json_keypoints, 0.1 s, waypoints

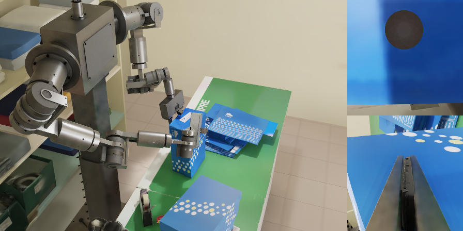R 448 171 271, -8 84 -53, 6 -53 -85, 0. L 314 204 245, 19 -3 -98, -17 -99 -1, 80. Camera 910 -1471 1518, -28 78 -56, 94 34 0
{"right": {"points": [457.9, 69.8, 335.3, 447.4, 176.3, 280.0, 448.7, 165.7, 263.0]}, "left": {"points": [291.7, 207.0, 362.8, 305.6, 154.7, 244.6, 322.6, 253.1, 245.2]}}

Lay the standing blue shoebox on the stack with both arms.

{"right": {"points": [406.5, 81.8, 353.3, 395.7, 188.1, 297.8, 396.8, 177.5, 280.9]}, "left": {"points": [226.1, 217.7, 347.3, 261.3, 161.4, 235.6, 278.0, 259.8, 235.8]}}
